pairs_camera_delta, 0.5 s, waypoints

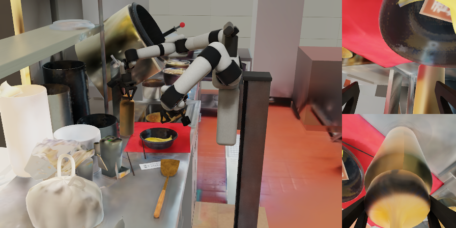R -234 -92 2060, 3 94 33, -59 -25 77, 60. L -19 22 2025, -42 55 72, -62 41 -67, 81. Camera 978, 0 -94 -34

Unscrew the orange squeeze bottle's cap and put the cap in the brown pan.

R: position x=+160 y=-46 z=+57 rotation rx=+1.3 ry=+0.1 rz=+1.7 grip=-15 | L: position x=+37 y=-50 z=+50 rotation rx=+17.8 ry=+8.6 rz=+27.1 grip=+9
